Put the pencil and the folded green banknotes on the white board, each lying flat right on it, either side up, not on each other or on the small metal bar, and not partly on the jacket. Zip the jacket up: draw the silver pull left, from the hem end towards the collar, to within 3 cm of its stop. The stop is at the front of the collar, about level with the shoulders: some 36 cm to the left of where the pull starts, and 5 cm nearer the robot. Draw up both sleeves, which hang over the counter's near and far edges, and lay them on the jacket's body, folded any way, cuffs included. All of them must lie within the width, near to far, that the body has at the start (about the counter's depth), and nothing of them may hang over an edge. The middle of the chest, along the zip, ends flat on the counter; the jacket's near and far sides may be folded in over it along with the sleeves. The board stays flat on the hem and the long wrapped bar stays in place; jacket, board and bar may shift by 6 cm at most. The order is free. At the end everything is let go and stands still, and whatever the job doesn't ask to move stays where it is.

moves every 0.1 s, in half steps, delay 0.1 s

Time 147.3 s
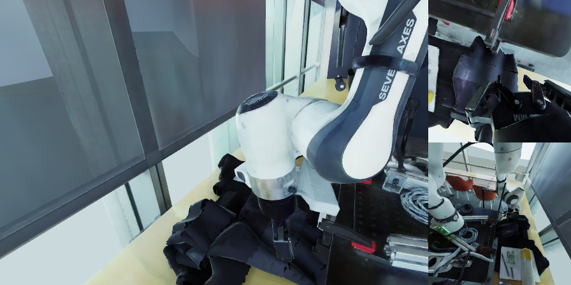C524 R531608334519598500477505403064e588450335

R502498504
hold
hold
hold
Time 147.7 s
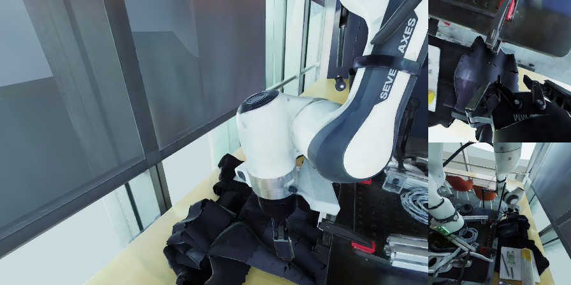C524 R531608335519598501476505403064e588450334

hold
R509524491507500514500
R519546484517500525500
R530566476523502533500
R536572469523502533500
R527562473520502526500
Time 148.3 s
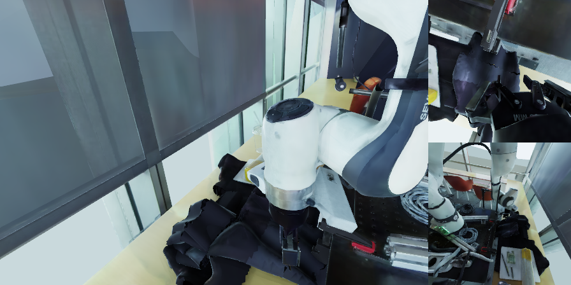C524 R533613334506599509475510404064e587450328

R515560486512500516500
R504556500508500507500
R498552510506500504500
R495544516
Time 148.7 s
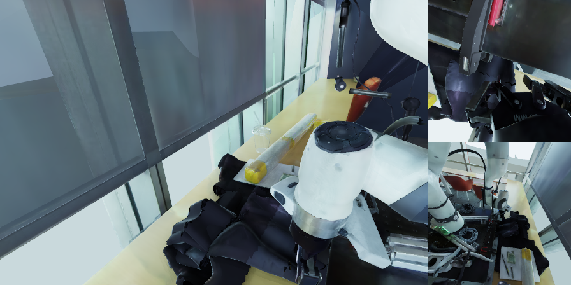C524 R537619329497599515474513404064e583454314

R492540515
R488540512
R487540511
R487542511
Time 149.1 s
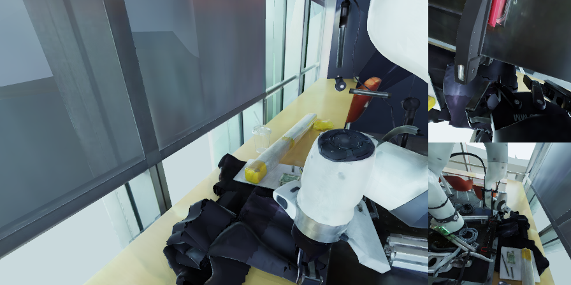C524 R538622330496599515473514405064e580458312

R489542510
R489542510
R489536510
R488530508
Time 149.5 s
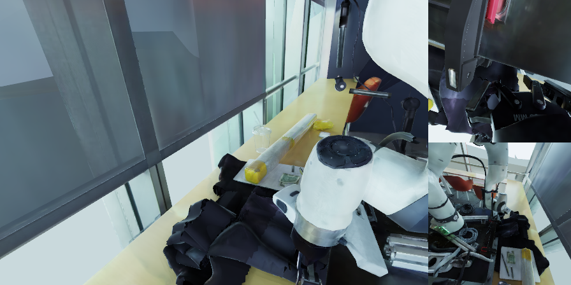C524 R538625330496599515473514405064e579460312

R488526508
R488522508
R490520507
R494516505
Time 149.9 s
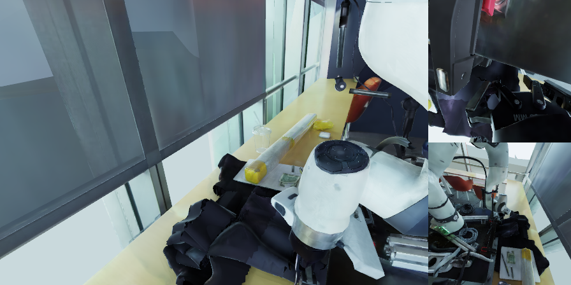C524 R537627331496599516474514405064e577462311

R496508502
hold
hold
R502496499
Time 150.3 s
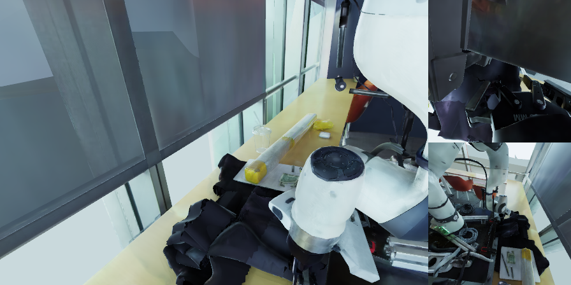C524 R536629332496599517474515405064e576464310

R503496501
R503496501
R504496500
R504496498
R504496498
R504496498
R504496498
R504496498
R504496498
R504496498
R502496499
R502496499
R500496500
hold
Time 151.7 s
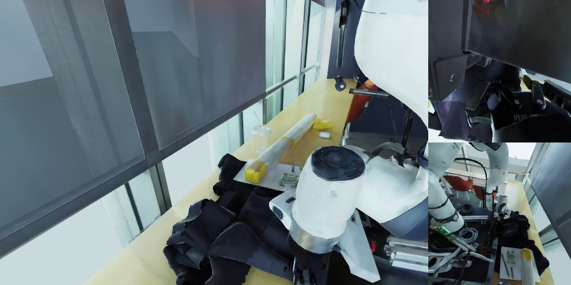C524 R536629331496599517474515405064e576464310

hold
hold
R501500502499500498460
R501500502499500498460
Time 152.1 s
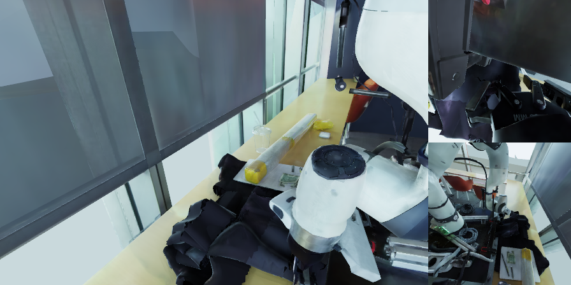C524 R536628331496599517474515405063e576464310

R501500502499500498460
R501500502499500498460
R496500497498498501460
R496502497498498501466
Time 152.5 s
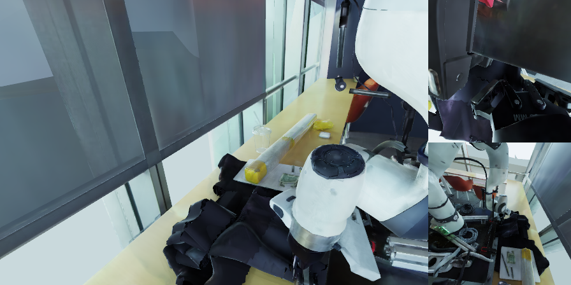C524 R537628332497599517473515405033e577463311

R496502496498498501468
R496502496498498501468
R496502496498498501468
R496502496
R496500496
